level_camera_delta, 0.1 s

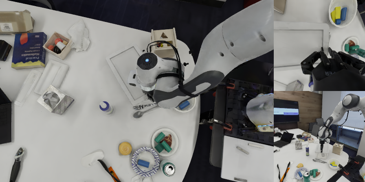R 60 850 211, 8 99 -9, 50 -12 -86, 27. Camera 992, 0 96 26, 100 0 0

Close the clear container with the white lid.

R489482499501500494473
